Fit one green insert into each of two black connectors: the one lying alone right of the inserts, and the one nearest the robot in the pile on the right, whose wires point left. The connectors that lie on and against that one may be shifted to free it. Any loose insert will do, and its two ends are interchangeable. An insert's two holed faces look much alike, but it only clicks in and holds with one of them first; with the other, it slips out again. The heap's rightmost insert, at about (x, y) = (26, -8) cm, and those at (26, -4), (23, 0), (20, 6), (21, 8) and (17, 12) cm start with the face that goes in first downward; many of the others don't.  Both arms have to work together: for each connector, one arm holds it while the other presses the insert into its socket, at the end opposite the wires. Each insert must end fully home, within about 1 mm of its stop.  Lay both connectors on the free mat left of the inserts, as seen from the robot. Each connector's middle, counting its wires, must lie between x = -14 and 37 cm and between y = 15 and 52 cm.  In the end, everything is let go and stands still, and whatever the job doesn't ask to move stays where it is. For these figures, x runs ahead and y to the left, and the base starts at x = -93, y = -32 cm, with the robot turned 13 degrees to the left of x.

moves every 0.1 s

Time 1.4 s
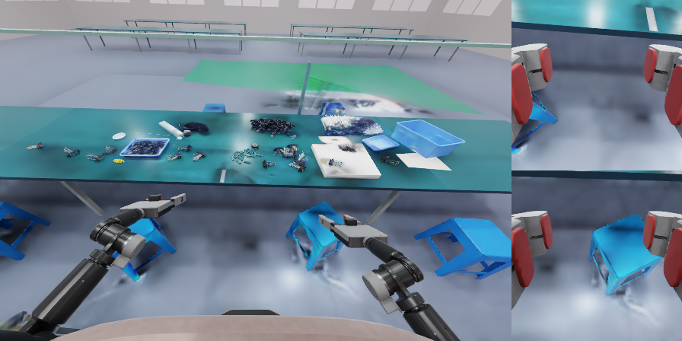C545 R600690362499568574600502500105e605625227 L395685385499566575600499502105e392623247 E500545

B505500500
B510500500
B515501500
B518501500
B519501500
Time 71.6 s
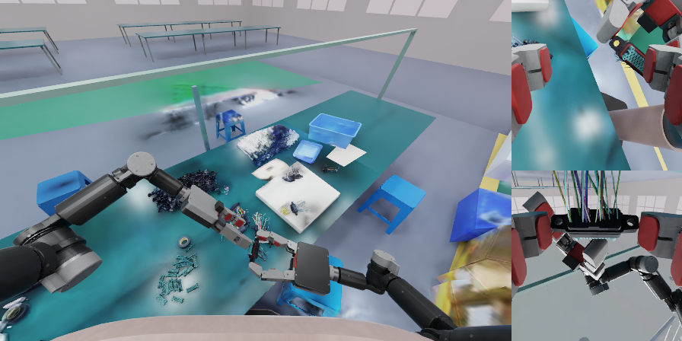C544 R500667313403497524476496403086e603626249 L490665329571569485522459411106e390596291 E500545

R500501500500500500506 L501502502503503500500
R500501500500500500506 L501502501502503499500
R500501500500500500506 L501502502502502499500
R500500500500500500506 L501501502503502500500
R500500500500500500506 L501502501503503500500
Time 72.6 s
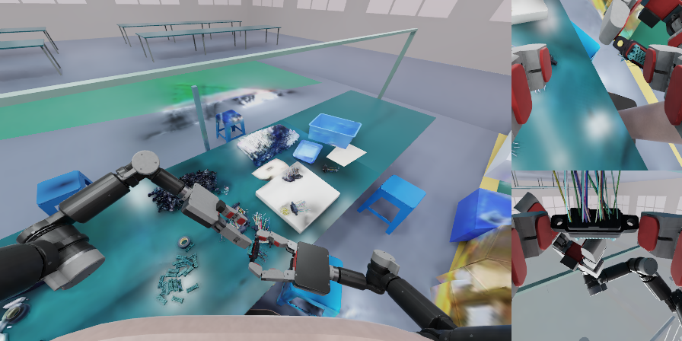C544 R500667313403497524476496403086e603626249 L491666331571569486514466407106e392595292 E500545

R500501500500500500506
R500501500500500500506
R500500500500500500506 L505507499e506500501
R500500500500500500506 L514518497e514503500
R500500500500500500506 L516519496e516504500
R500501500500500500506 L509509497e510501500
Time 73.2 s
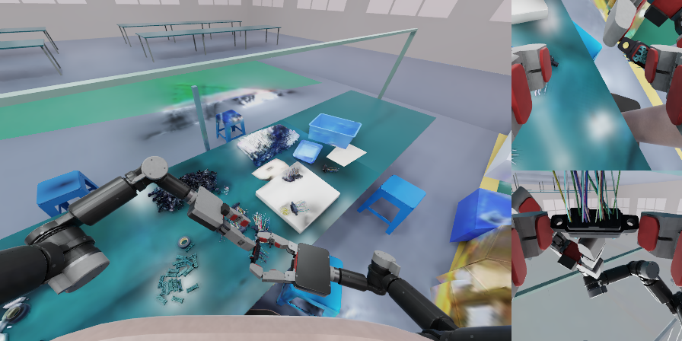C544 R501669313403498524476495403086e603626249 L494671331571569487514467407106e394596291 E500545

R499499501500500500506 L503503499
R499498501500500500506 L502502499
R499498500500500501506 L503501499
R498498501500500501506 L502501499
R498498501500500501506 L502501499
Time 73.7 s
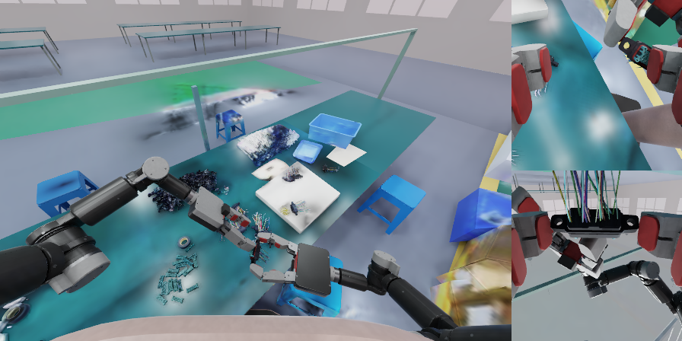C544 R501669313403498524476495403086e603626249 L494671331571569487514467407106e395596291 E500545

R499497501501500501506
R499497501501500500506
R498498501500500500507
R498498501500500500507
R498497501500500501507
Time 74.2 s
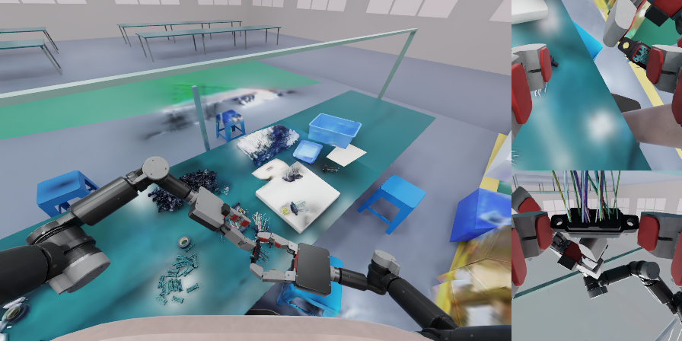C544 R501669313403499524476495403086e603626249 L494671331571569487514467407106e395596291 E500545

R498497500501500501507
R498498501501500500507
R498498501500500500507
R498497500500500501507
R498497500500500501507
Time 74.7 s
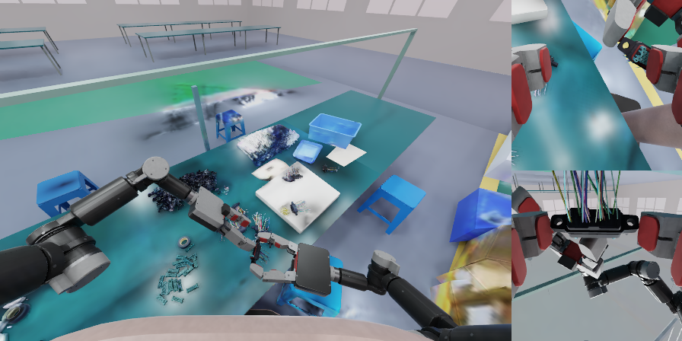C544 R501669313403498524476495403086e603626250 L494671331571569486514467407106e395596291 E500545

R498498501501500500507
R498497501501500500507
R498497501500500501507
R498497501500500501507 L499497499e499500501
R498498501500500500507 L494489498e492501499
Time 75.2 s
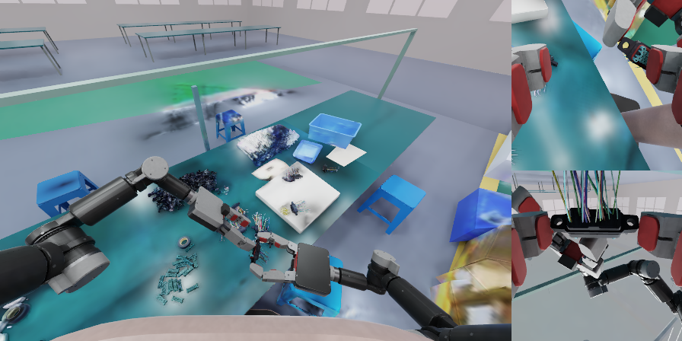C544 R501669313403498524476495403086e603626250 L494671331571569486515467407106e395596291 E500545

R499498500501500500507 L489480495e484502498
R500499500500500501507 L485475492e478502496
R500500500500500500506 L481476490e476502495
R499500500500500500506e500502496 L483482490e480501495
R500501499500500500506 L488489492e487501497
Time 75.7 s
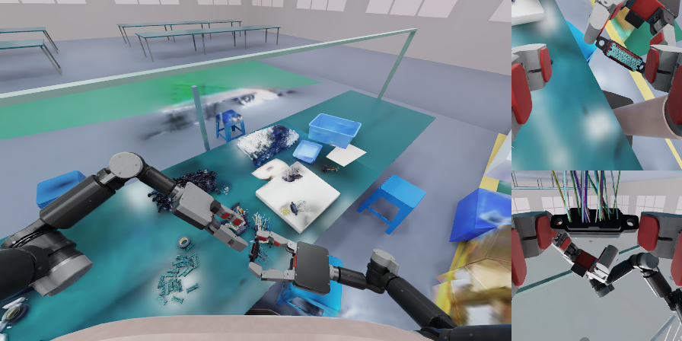C544 R500667313403497523477496403086e603626250 L487659326571569486514466407106e384597289 E500545

R500501500500501500506 L495497497e496500499
R500500500500500500506
R500500500500500500506
R500500501500500500506
R500501500500500500506
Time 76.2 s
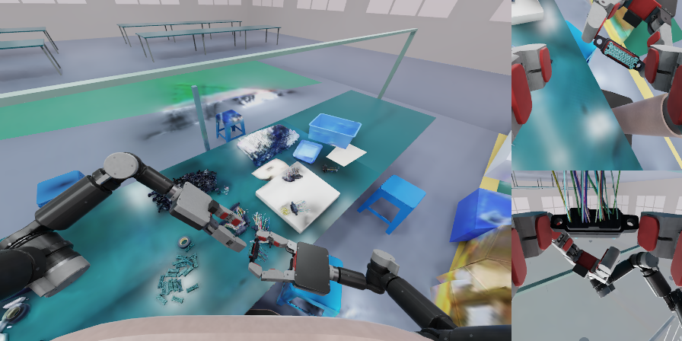C544 R500667313403497524477496403086e603626249 L486658325571569486514467407106e383597289 E500545

R500501500500500500506
R500500499500500500506
R500501500500500500506
R500501500500500500506
R500500500500500500506
R500500500500500500506
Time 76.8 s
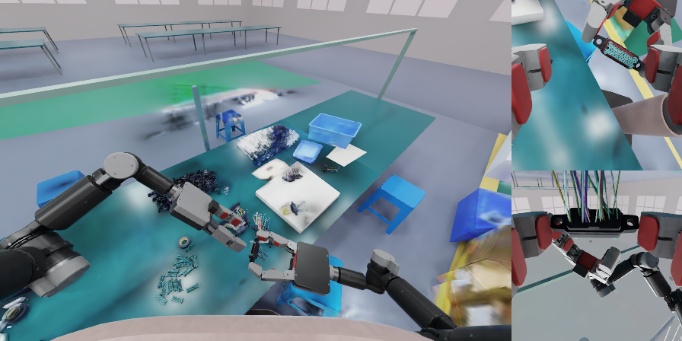C544 R500667313403497524476496403086e603626249 L486658325571569486514467407106e383597289 E500545

R500501500500500500506
R500501500500500500506
R500500500500500500506
R500500500500500500506
R500501500500500500506
R500501500500500500506
R500500500500500500506
R500500500500500500506
R500501500500500500506
R500501500500500500506
R500500500500500500506
R500500500500500500506
R500501500500500500506
R500501500500500500506
R500500500500500500506
R500501500500500500506
R500501500500500500506
R500500500500500500506 L499504499499500501500e502500501
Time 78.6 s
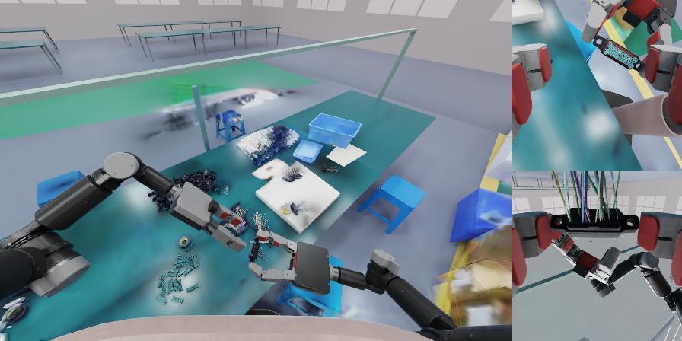C544 R500667313403497524476496403086e603626249 L486658325571569486514466407106e383597288 E500545

R500500500500500500506 L495513497499500503500e503504499
R500501500500500500506 L490526494500500506500e503509495
R500501500500500500506 L485538490500500509500e504514491
R500500500500500500506 L479546488499500511500e506518489
R500500500500500500506 L476551485499499512500e507520486
